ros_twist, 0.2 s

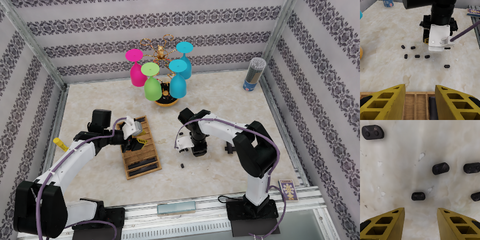R 268 -109 43, 0 -1 -100, 99 17 0, 37. L 269 115 174, 21 -84 -51, -97 -25 1, 34. Camera -127 -14 933, 53 -2 -85, -5 -100 0

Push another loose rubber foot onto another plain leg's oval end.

right_twist: {linear: {x: -0.002, y: -0.002, z: 0.000}, angular: {x: 0.00, y: 0.00, z: 0.00}}
right_gripper: {position: 0.037}
left_twist: {linear: {x: 0.000, y: 0.000, z: 0.000}, angular: {x: 0.00, y: 0.00, z: 0.00}}
left_gripper: {position: 0.035}
